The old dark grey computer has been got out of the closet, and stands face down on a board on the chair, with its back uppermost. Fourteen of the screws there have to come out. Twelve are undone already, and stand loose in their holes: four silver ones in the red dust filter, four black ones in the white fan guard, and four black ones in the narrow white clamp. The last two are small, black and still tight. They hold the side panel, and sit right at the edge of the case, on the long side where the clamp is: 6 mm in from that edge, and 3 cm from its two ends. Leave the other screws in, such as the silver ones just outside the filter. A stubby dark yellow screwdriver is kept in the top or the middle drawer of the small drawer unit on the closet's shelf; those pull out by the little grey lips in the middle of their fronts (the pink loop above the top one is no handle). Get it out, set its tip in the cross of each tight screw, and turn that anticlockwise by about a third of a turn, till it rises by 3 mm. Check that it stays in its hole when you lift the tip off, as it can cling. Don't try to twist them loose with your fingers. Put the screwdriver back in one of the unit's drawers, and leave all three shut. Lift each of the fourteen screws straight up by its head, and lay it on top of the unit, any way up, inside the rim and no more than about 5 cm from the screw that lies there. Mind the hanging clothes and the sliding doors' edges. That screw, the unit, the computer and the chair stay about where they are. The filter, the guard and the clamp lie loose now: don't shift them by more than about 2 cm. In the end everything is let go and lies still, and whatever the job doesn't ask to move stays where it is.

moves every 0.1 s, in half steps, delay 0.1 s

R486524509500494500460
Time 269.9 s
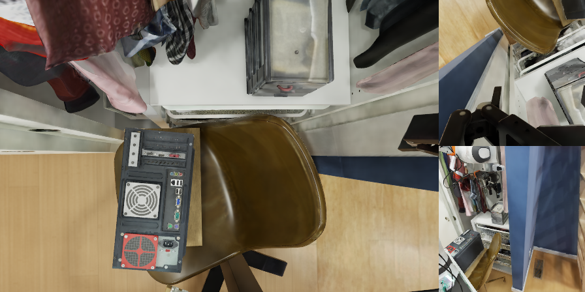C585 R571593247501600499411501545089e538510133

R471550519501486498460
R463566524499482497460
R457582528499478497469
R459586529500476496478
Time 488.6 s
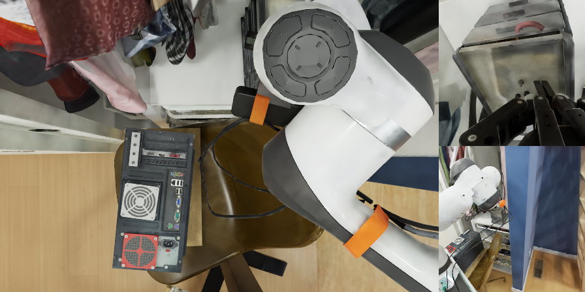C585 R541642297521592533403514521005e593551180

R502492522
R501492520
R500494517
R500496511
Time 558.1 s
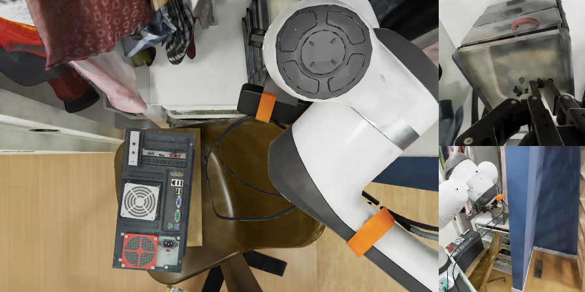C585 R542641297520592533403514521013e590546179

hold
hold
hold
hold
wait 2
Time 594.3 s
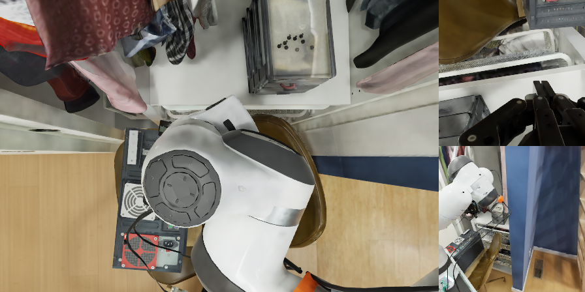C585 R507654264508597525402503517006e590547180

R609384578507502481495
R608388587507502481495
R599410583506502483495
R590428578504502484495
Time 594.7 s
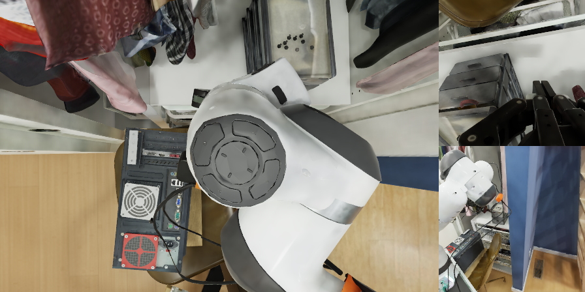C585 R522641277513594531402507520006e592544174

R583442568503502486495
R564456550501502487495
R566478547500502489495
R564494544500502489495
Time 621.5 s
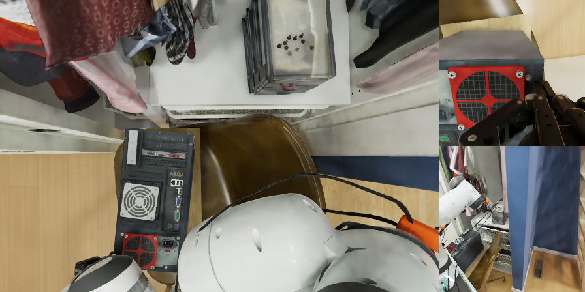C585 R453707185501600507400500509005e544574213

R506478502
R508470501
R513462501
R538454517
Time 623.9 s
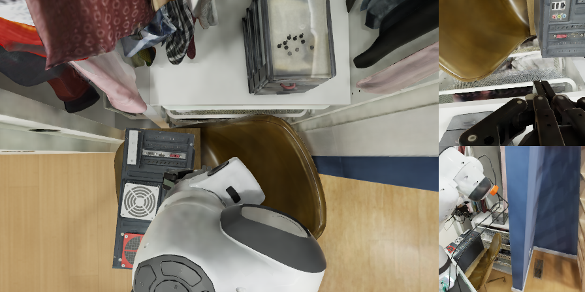C585 R509650243512597523402508516005e590536166

R563450571505504498495
R568450575505504498495
R579444584506504496495
R569452571505504498495
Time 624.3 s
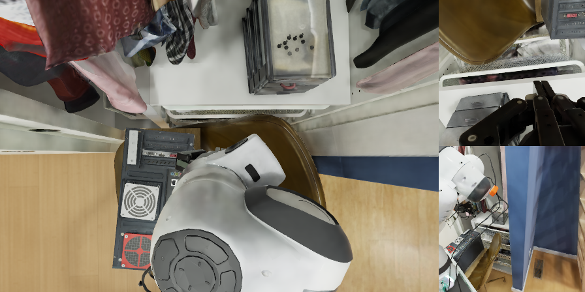C585 R514645251514596525402510517005e591536164

R573454573505504498495
R576454576505504498495
R584452584505504498495
R576462570503504497495
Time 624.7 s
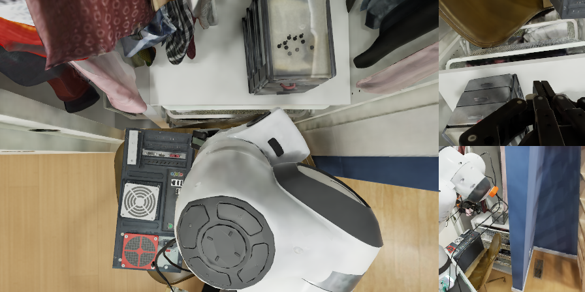C585 R521640260515595528402511517005e591536163

R580468571503504499495
R585474575503506499495
R594474585503506497495
R581480574
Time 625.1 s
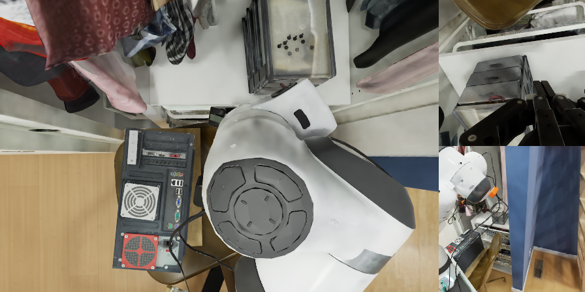C585 R528636268517594530402512519005e592536164

R582486577
R582494581503504497495
R591498591505504498495
R579500578505504498495
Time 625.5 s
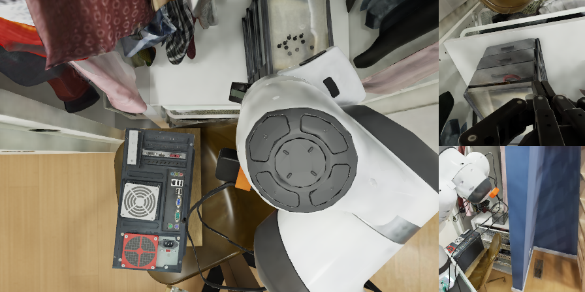C585 R535635277519593530403513520005e592537165

R579508578505502498495
R577516572505502498495
R576520570505502498495
R573522567
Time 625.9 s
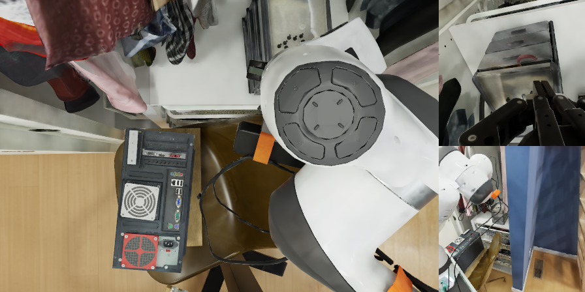C585 R542636285521593531403514522005e591540169

R566520557
R560520551
R554522544
R551522539
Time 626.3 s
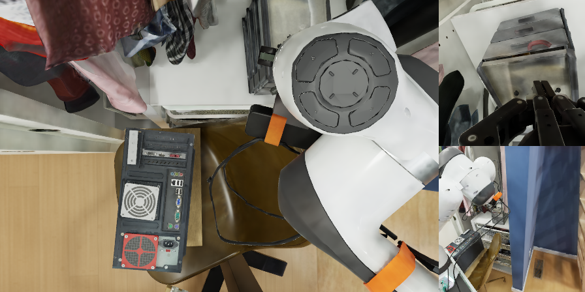C585 R545637289521593531404515522005e592542171

R551522535
R551522535
R552522533
R552522533
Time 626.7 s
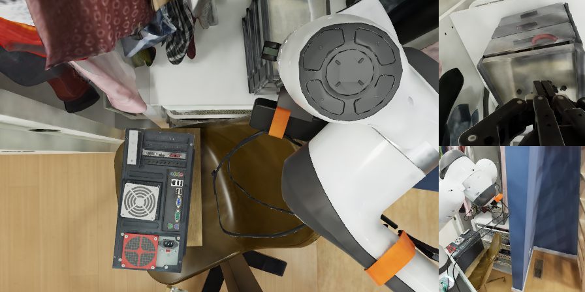C585 R547639292521593531404514522005e592544173

R547520529
R545516524
R542514520
R542514520
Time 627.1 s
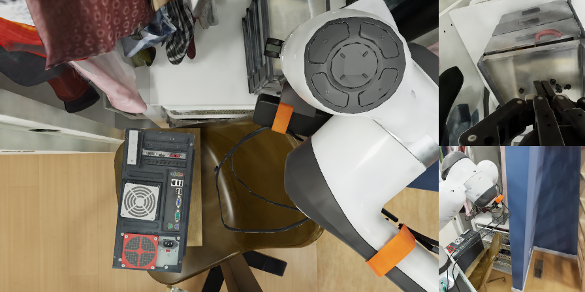C585 R547640293521593532403514522005e593545174

R542514518
R542514518
R537512516
R524510509
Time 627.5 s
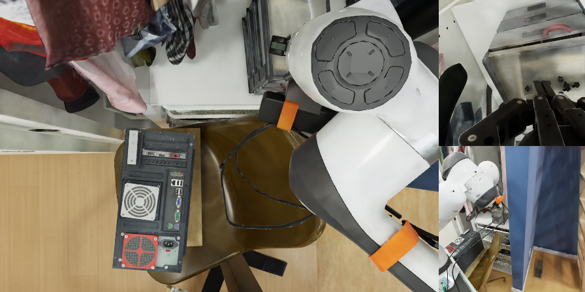C585 R551641295521592532404515522005e593546174

R511504504
hold
R499496497
R497494497
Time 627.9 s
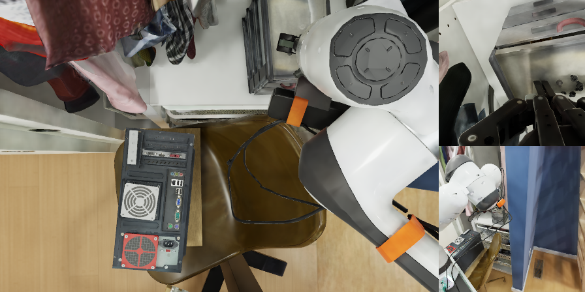C585 R553642296520592533403513522005e595547174

R498494495
R500494496
R500496496
R500496496
R502498494
R502498494
R502500494
R503500493
R503500493
R502500494
R502500494
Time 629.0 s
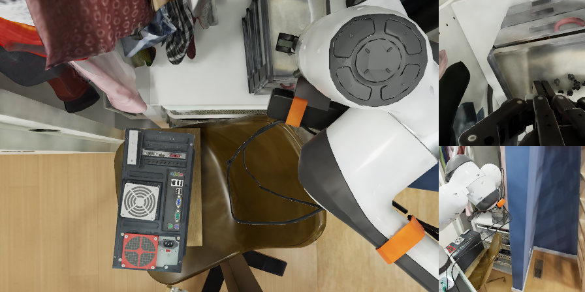C585 R552642295520592533403513522005e595547174

R501498496
hold
hold
hold
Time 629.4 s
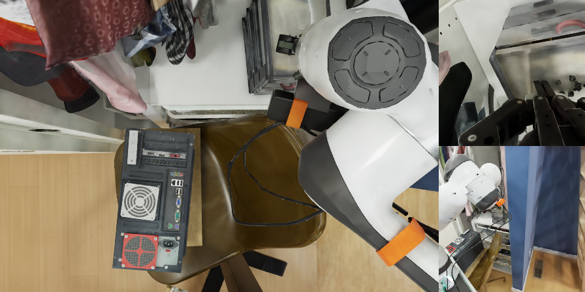C585 R553641295521592533403514522005e595547173

hold
hold
R500502500502502501515
R500502500502500501515
R500502500502500501514
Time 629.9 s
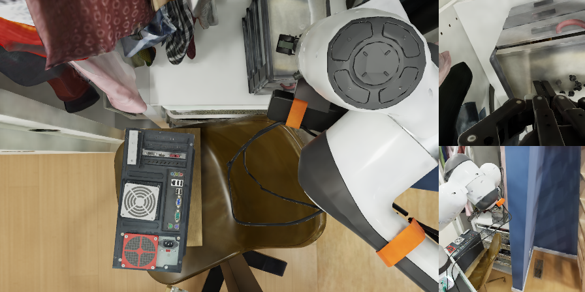C585 R553642295521592533403514522015e595546173

R499500502502500501505
hold
R499498504
R499498504
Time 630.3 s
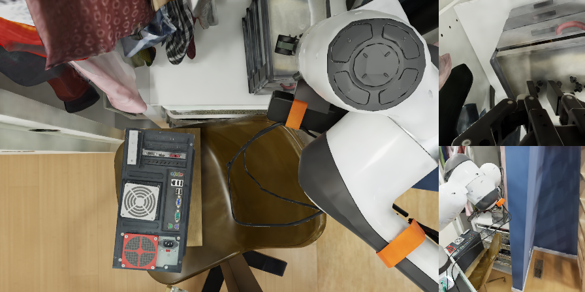C585 R553641295521592533404514523020e595546173

hold
hold
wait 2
R480482475497498501500
R458462447
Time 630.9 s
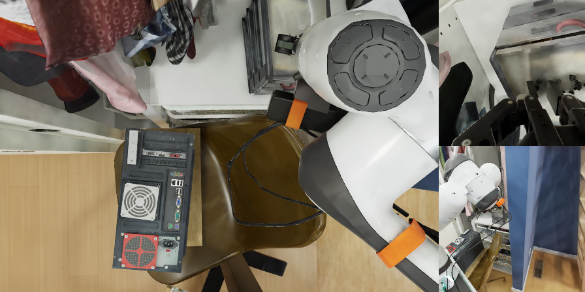C585 R552641295520592534403513522020e595546172

R444458427495498502500
R442464411490500503500
R449474405487502499500
R470484428488502498500
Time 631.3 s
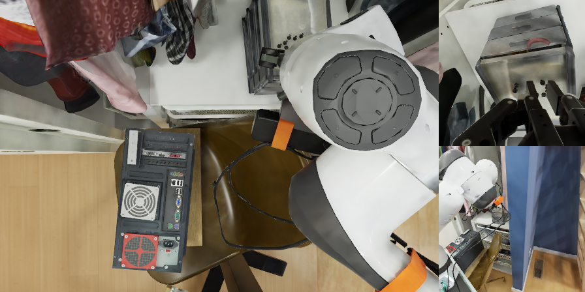C585 R542635285517593534402510519020e595542168

R471492431488502498500
R467496430489502500500
R457498421489502502500
R470496439491504501500
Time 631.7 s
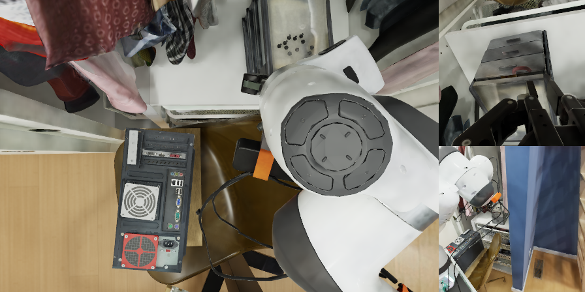C585 R536636275516594531402510518020e594539164

R468500438491504501500
R467504436489502500500
R457506428489502500500
R470500445492502499500
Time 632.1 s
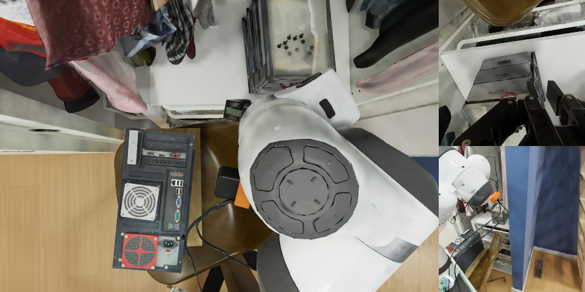C585 R529638266514595528402510518020e594538161

R468502445492502499500
R466506444491502501500
R459512435491502501500
R469504452493502502500
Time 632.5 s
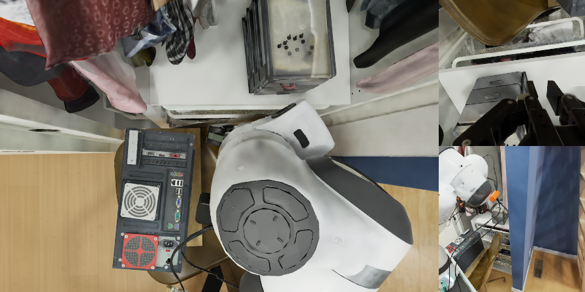C585 R523642256514596525402509517020e594537161

R465508452493502502500
R463510451493500502500
R453516443492500503500
R462508460495500502500
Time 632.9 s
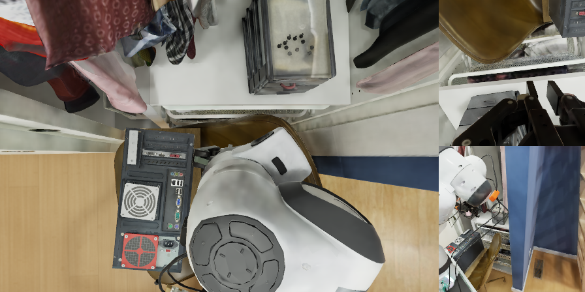C585 R519647247513597522402510516020e594537161

R456510459496500505500
R449514461496500505500
R439522453495498507500
R448514469496498505500
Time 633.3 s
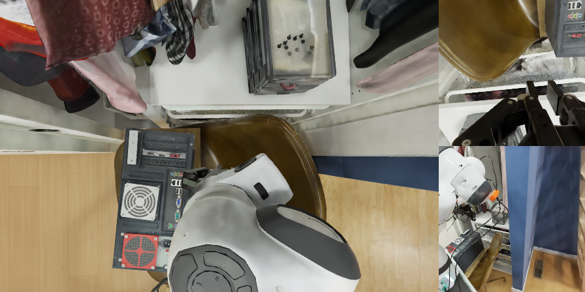C585 R514651237512597519402509516020e593537161

R448520469496498505500
R448524469496498505500
R440532462495498507500
R451522477
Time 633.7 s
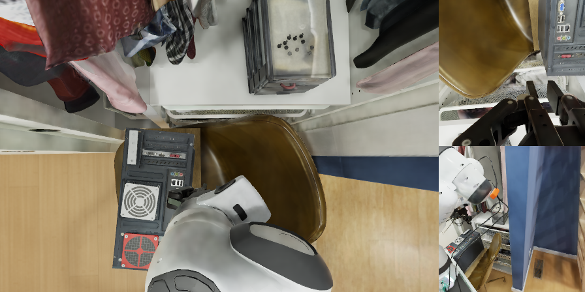C585 R507656229511598515402508515020e592537164

R449526476
R445530475500498504500
R438538466498496506500
R448526478500496504500
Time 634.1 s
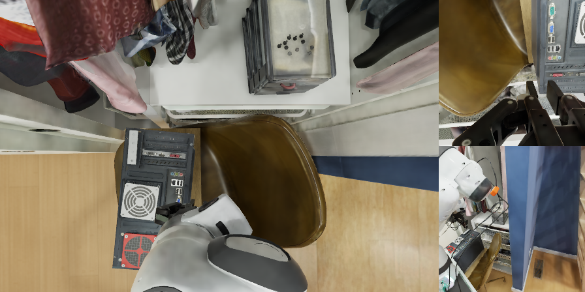C585 R502662221509599512401508515020e589537169

R448528480500496504500
R445530477500496506500
R438540467498496506500
R447528477498496506500
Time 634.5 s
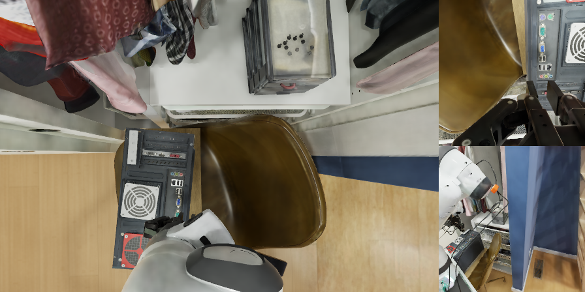C585 R496668214508599510401506514020e585538174

R443532476498496506500
R440534473498496506500
R433544463498496506500
R443532476498496506500
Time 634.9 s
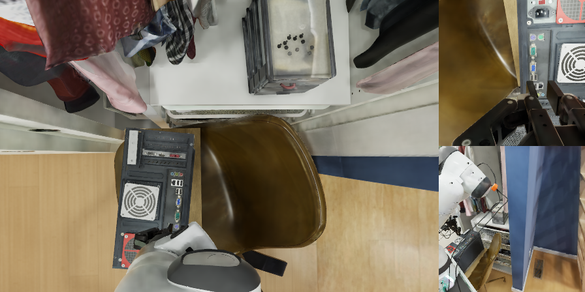C585 R491674207507599508401506514020e581540181

R438534472498496506500
R432538470497496507500
R424548462496496509500
R433536474496496509500
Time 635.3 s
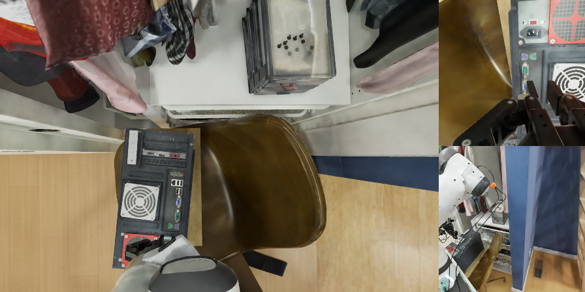C585 R486680200507600507401506513020e575542187

R427540472495496509500
R422542470492496510500
R414552461492496510500
R425542471493496508500
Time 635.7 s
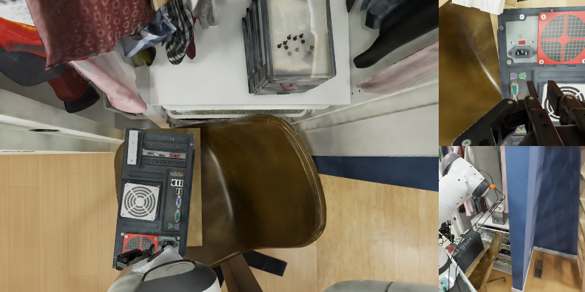C585 R480685194505600505401504512020e569547194

R421544465493496508500
R418548462493496508500
R414556456491496507500
R426546463492496505500
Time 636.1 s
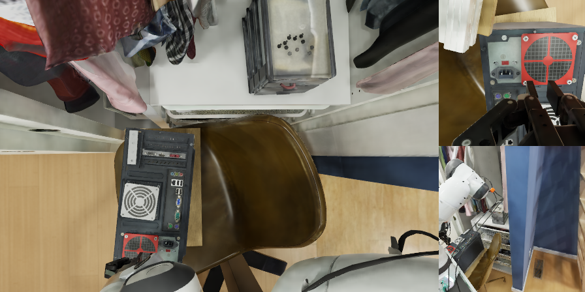C585 R473691188502600503401502511020e564553201

R426544465494496504500
R429542468497496503500
R432542470
R439540470
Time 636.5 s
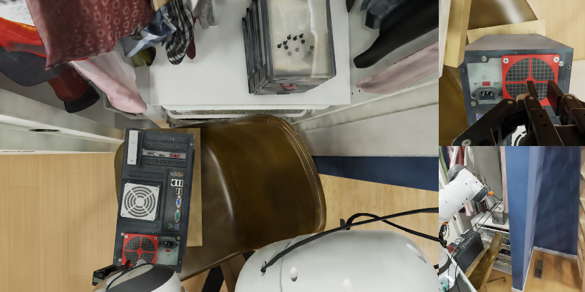C585 R465695183500600501401500510020e557559206

R447536475496498499500
R460536487
R470538495
R478538500
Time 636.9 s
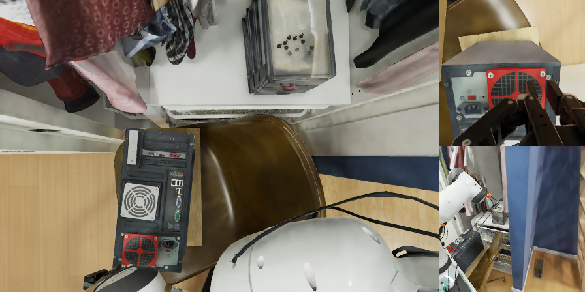C585 R461698181499600500401499510020e553563209

R480538501
R480538497
R479536494
R479536492
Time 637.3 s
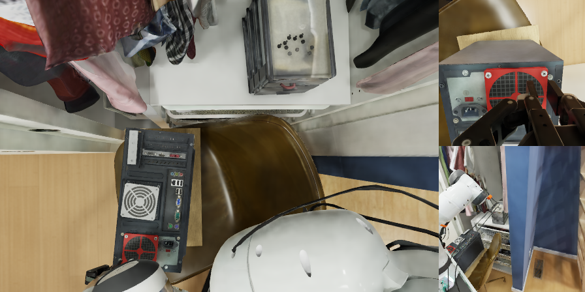C585 R461701182499600500401499511020e553566209

R478530491
R480524490
R480520490
R480518490
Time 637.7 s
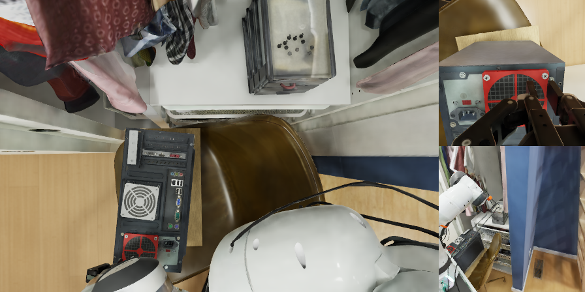C585 R461703182499600500401499511020e552568210

R481518493
R481518493
R484516492
R488512493
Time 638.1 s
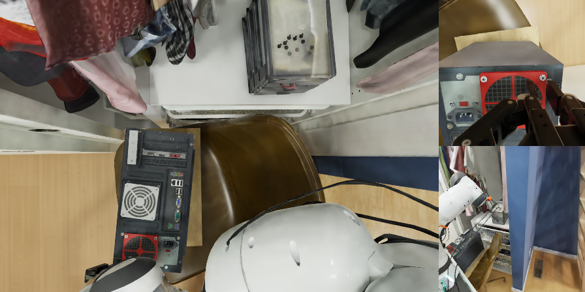C585 R459704181500600500400500510020e551569211

R493508495
hold
R503498503
R505496504
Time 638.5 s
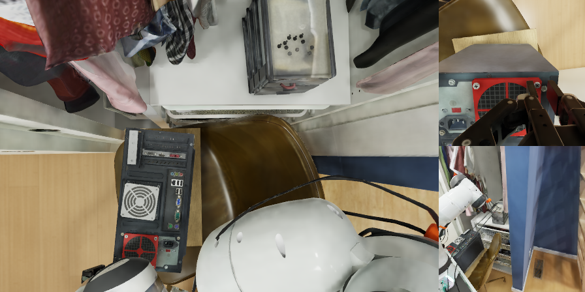C585 R458706180500600499400501509020e549572212

R506496502
R506494502
R506494502
R506494502
R504494500
R503494499
R503494497
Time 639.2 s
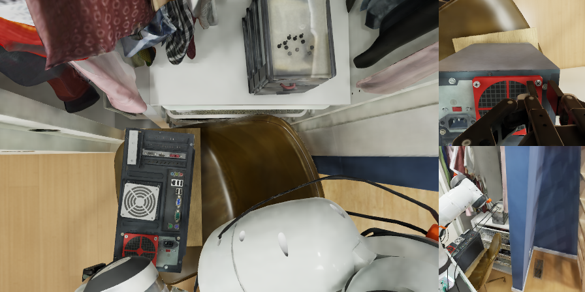C585 R458706181501600499401501510020e550572212

R501494496
R503494499
R502496501
R501496503
R499496502
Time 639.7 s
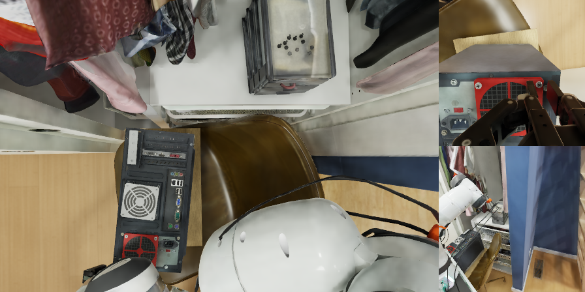C585 R459705180501600499400501510020e550571212

R499498502
hold
hold
hold
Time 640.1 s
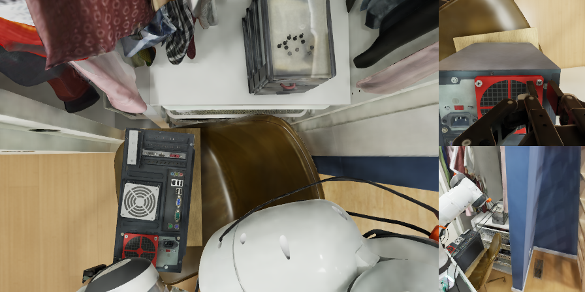C585 R459705181500600500400500509020e550571211

hold
R496504499
R494506498
R494508498
R494508498
R494510498
R494512498
R494514498
R494516498
R496518499
R497520497
R497518497
R495518496
R493516495
R493516495
R493516495
R493514495
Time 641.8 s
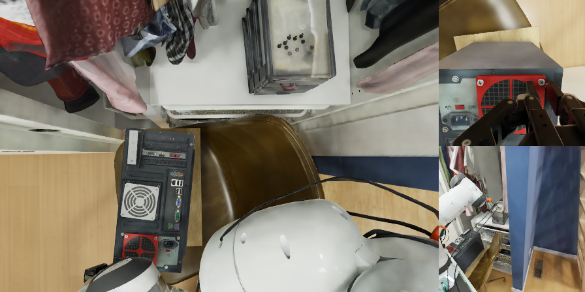C585 R460706181501600500400501509020e550571212

R491512496
R490508498
R491506501
R494502500
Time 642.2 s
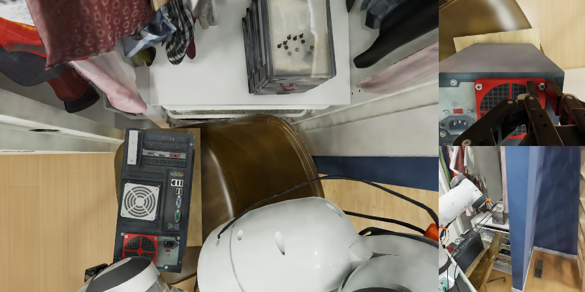C585 R459707180501600500400501509020e549573212

hold
hold
hold
hold
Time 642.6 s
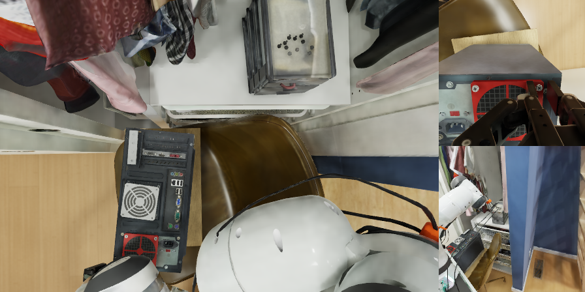C585 R458708180501600499400501509020e549573212

hold
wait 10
R502498501502500501480
R502498501502500501480
R504498501500500500484
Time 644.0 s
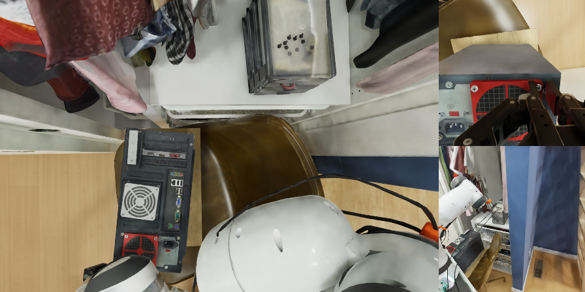C585 R458707181500600500400500510008e549573212

R504498500500500500493
R504498500500500500495
R504498500500500500495
R504498500500500500495
